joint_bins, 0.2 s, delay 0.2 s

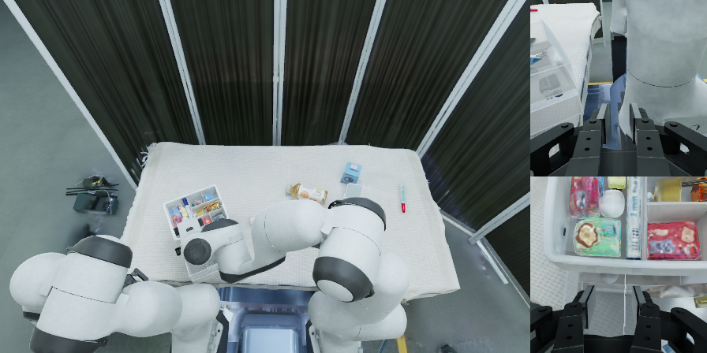R joints -5 7 69 -138 -59 156 43, 249 260 206, 41 27 -87, 46 -89 -6, 34. L joints 12 -10 65 -154 -4 88 122, 77 380 189, -7 -89 -46, -100 8 0, 20. Camera -161 -24 1243, 56 3 -83, 3 -100 -2

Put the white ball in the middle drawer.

132 133 124 131 123 125 131 103 128 128 128 128 128 128 128 60
